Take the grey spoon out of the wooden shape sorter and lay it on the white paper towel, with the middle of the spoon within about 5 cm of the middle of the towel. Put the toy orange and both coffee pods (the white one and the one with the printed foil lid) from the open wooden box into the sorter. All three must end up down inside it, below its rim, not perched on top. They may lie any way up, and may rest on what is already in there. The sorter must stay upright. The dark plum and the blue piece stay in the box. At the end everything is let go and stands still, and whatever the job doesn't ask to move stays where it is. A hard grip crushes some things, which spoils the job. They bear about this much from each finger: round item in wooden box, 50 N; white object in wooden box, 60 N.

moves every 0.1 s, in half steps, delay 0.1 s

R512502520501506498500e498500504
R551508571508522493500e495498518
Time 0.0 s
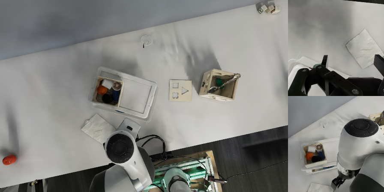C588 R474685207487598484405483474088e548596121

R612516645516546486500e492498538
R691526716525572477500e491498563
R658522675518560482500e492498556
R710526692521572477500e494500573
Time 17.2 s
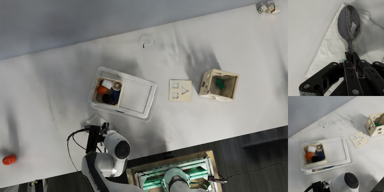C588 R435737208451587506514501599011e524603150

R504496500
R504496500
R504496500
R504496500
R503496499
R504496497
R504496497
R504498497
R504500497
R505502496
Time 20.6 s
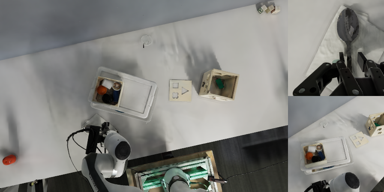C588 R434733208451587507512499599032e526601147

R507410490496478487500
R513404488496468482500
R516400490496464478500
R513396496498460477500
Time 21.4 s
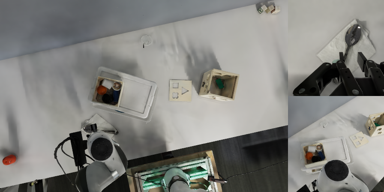C588 R435706206468594491471499596032e537597138

R514430543506458474532
R515436550508454475532
R518438574511454474530
R519438595513452475521
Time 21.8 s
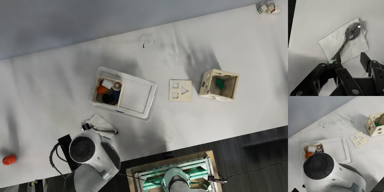C588 R438694210481598490450499587052e536597139

R520452611512458477513
R520464620510462480500
R521478618509466482500
R521488618508468484500
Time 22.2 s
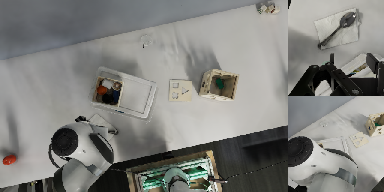C588 R441686223490599494433498575065e533599145

R521492618508470484500
R522494619510470485500
R517498594507478486500
R517498594509478487500
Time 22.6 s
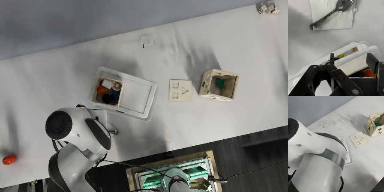C588 R444684236496600498423498564065e530602151

R520496598509476487500
R523492608512474486500
R521496591508480488500
R522496594508480488500
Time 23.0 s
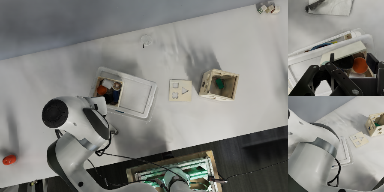C588 R446682247500600503416498554065e527604157

R523498595508480488500
R523496595510478489500
R523498591510480489500
R518502570507486490500
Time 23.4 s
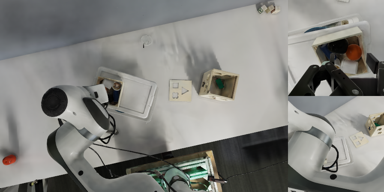C588 R449680258501600507410498544065e525607161

R517502560505490491500
R515502555505492491500
R516502553505492491500
R517504549505492491500
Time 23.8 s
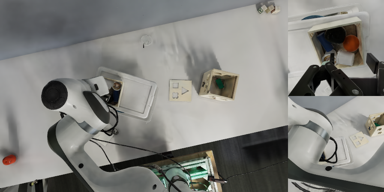C588 R449680263502600510408498539065e524608164

R518504548504494493500
R518506543504494493500
R518506543504496493500
R518506543504496493500
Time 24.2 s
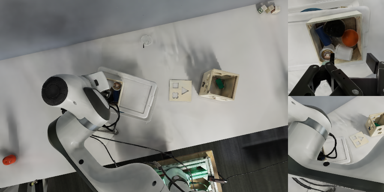C588 R450679267502599511407498536065e523609165

R517506538504496493500
R515506532504498493500
R515508528504500493500
R514508525503500495500
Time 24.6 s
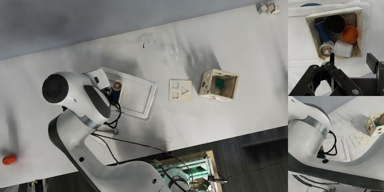C588 R451679268503599512406498534065e523610166

R512508524501500494500
R513508522501500494500
R512508520
R506506514
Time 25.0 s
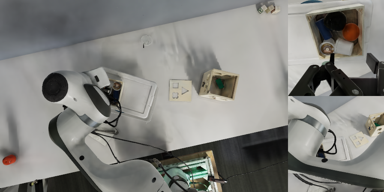C588 R452680270505599513406500534065e523611167

R503502508
hold
R499496497
R500498496
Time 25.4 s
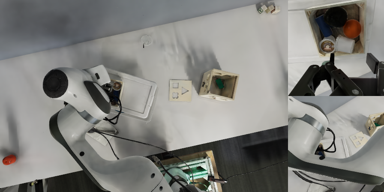C588 R452680272506599512406501534065e522612169

R500498496
R500500496
R500500496
R500500496
R500500496
R500500496
R500500496
R503524495500502500500
R507548495500504500500
R508568497
R507572504504506502500
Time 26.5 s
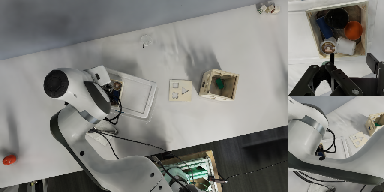C588 R453684271506599511406502534065e522612169

R505562507504506502500
R506552510505508503500
R505542512505508503500
R504536513505508503500
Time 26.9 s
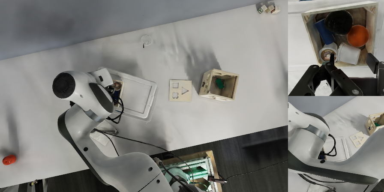C588 R453692270507599511406503533065e522612169

R504532513505508503500
R502524514505508503500
R502524514505508503500
R502524514504508505500
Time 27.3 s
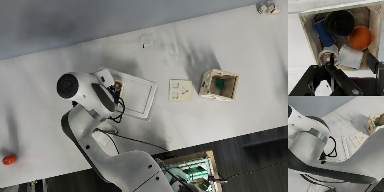C588 R454695271507599511406503533065e522612169

R502526514504508505500
R502526514504508505500
R500520513504506502500
R499514511504506502500
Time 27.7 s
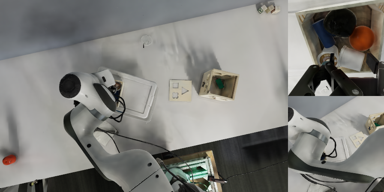C588 R454698271507599511406503534065e522613170

R499510511505506503500
R498508513505506503500
R498506513505506503500
R499506511505506503500
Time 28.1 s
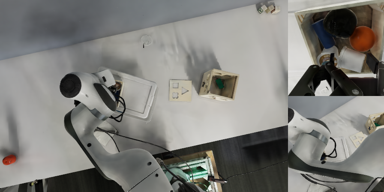C588 R454698271506599511406502534065e522613170

R500506509504506502500
R502506505
R501504503
hold
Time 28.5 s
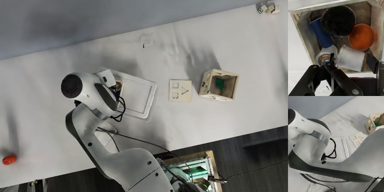C588 R454699272506599513407501536065e522613170

hold
hold
hold
R500498500500500500460
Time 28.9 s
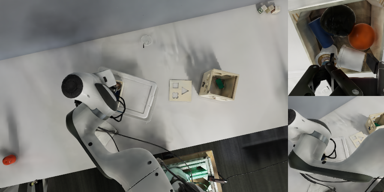C588 R454699272506599513407501536065e522613170

R500498500500500500460
R500498500500500500460
R500498500500500500460
R500500500500500500460
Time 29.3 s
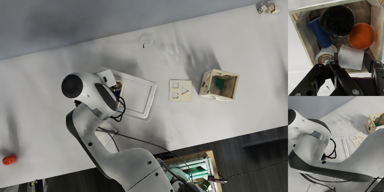C588 R454699273506599513407501536051e522613170

R500500500500500500460
R500500500500500500460
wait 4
R501484498
R503470495
R504454493
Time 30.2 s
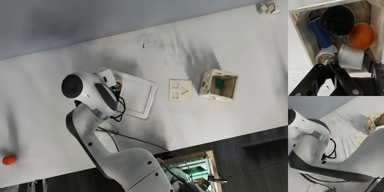C588 R454699273506599513407501536051e522613170

R505442491
R507424486498500499460
R510412485496500498460
R509406482496500498460
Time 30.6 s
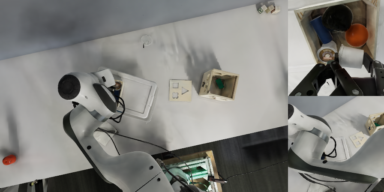C588 R454691273506599514407500537050e523611168

R509404482
R505432485
R505460487
R504484488494496499490
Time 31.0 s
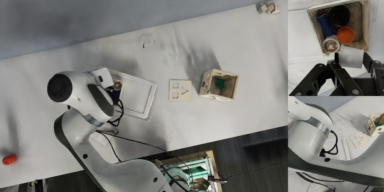C588 R455679272506599515407500538050e524610166

R503494490493496501490
R500496491493496501490
R500496491493496501490
R499496493495496502490
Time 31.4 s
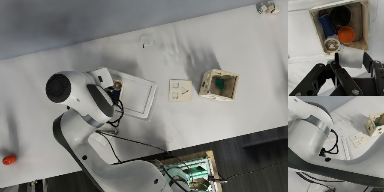C588 R455679271506599514407501538050e524610166

R497496496
hold
hold
hold
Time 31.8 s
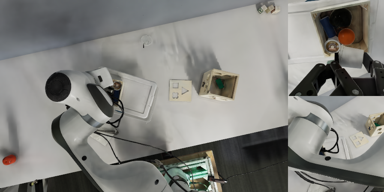C588 R455678270506599513407501536050e524610166

hold
hold
hold
hold
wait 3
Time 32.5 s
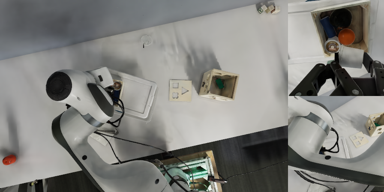C588 R455679270505599512407501536049e524610166

hold
R538504522501506498490e510498503
R643514566499518497490e536492505
R796528615499536497490e573482506
R769526597499530497490e566482502
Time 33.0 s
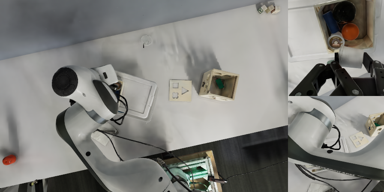C588 R469680278508599512410502543049e528610168

R880534586498542499490e594470487
R762522537500530500490e568472476
R863528506501542503490e589462458
R753518483503530504490e564466454
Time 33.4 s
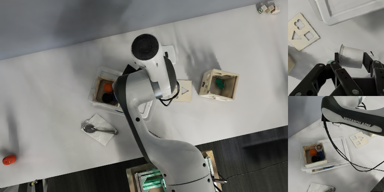C588 R521685292511599507420505560049e539608170

R854526445502544505490e581460438
R747518442504532505490e556466443
R808524403504540506490e566464433
R701516418506526505490e543470441
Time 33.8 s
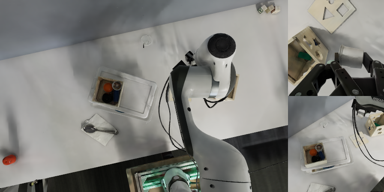C588 R571688288511599504435505576049e550606167

R716520394506530505490e544472435
R666516403506524505490e533474440
R603512425506516505490e518480451
R543506455505508503490
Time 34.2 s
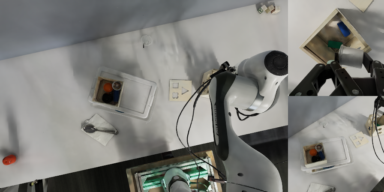C588 R602691275510599502447503584049e556604162

R497500479506502501490
R480500490
R482500491
R490500488
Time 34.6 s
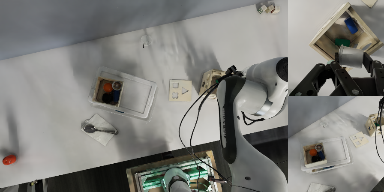C588 R603691274509600503446502584049e557603160

R496500487
R497500487
R499500493
hold
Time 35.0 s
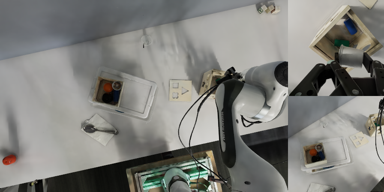C588 R602691272509599505447501584049e556602158

hold
R500500504
R500500504
R503500504
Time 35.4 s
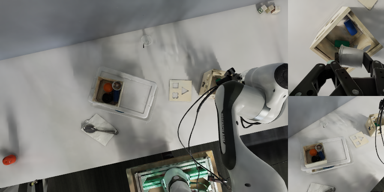C588 R602691272509599505447500585049e556601157

R503500504
R503500504
R503500504
R504500505
R504500505
R506526505502500496490
R508552506503500495490
R511582505504500493490
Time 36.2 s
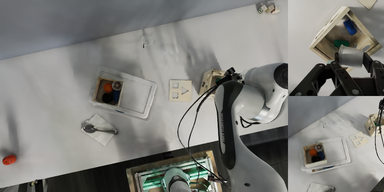C588 R602692273510599507447499585049e556602158

R511602501503500490490
R510580498502500492490
R508578497
R509572500
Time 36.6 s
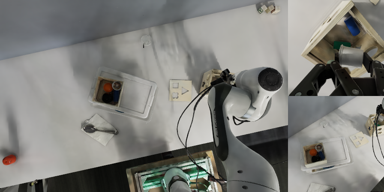C588 R603705274513599508448500585049e556603162

R507552499
R509556500
R509554500
R512554499
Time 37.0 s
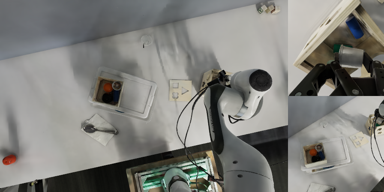C588 R604713274514599508447501585049e556605165

R510552498
R509546500
R507538499
R504526500
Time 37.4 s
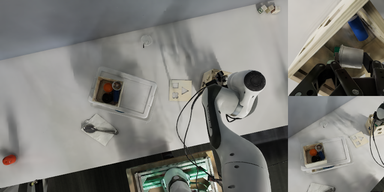C588 R605720275515599508448501585049e557607168

R503522499
R503520499
R504522497
R504524497
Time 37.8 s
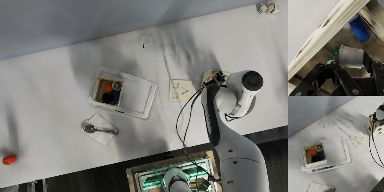C588 R606722275515599508448501585049e557608170

R504524497
R502518496
R499514497
R499508497
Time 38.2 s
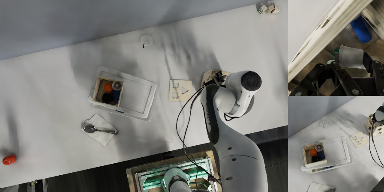C588 R606725275515599507448501586049e557608171

R499506497
R499506497
R499506497
R500506496
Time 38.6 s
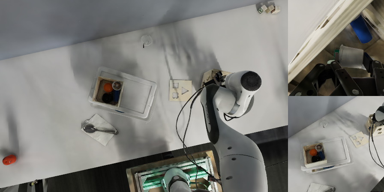C588 R606725275515599508449501586049e557608171

R499504497
hold
R496502498
R497502496
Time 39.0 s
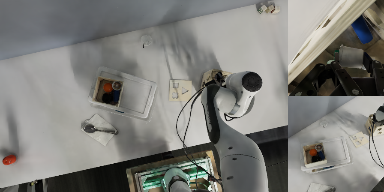C588 R606725275514599508448500585049e557608171

hold
hold
hold
hold
R500498500500500500514
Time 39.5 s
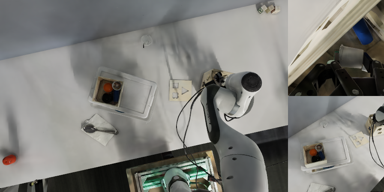C588 R606726275514599508447500585049e557608171

R500498500500500500512
R500498500500500500512
R500498500500500500507
hold
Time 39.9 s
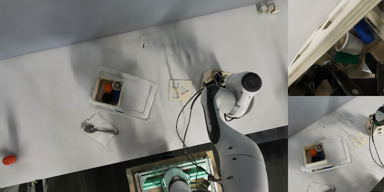C588 R606726275514599508447500585061e557608171

hold
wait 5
R498482499
R495466497
R493452496
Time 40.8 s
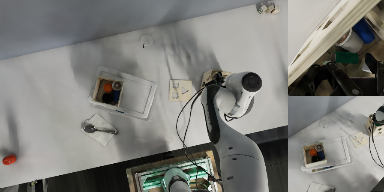C588 R606725275514599509447500585061e557608170

R491442491
R488434487
R488428485
R488418485494500499500
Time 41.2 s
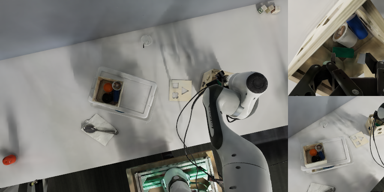C588 R604716275512599510447498585061e557605166

R490410484493500496500
R492408485493502496500
R492412485495502497500
R497440487495504497500
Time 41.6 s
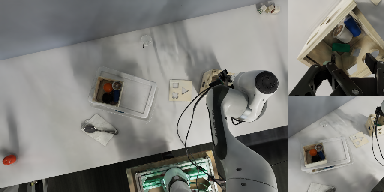C588 R602703274512599510446498584061e556603160

R501466489493504496500
R505488491494506495500
R505500494494506495500
R505502496494506495500
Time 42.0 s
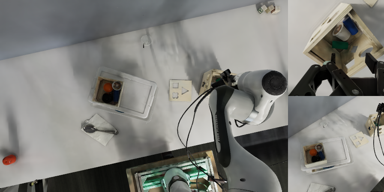C588 R602699273511599511445497584061e556601157

R505502496494506495500
R505502498495506497500
R506500501
R507500504
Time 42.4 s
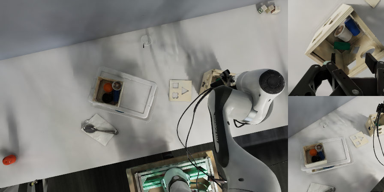C588 R601699272513599508447500585061e556601158

R507502504
R504502505
R501502503
hold
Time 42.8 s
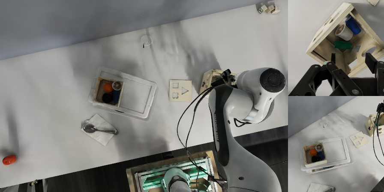C588 R603699272513599507448501585061e556602158

hold
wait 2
R470496514500496500500e495502504
R387486555499490502500e479508523
R260472597495482504500e454518546
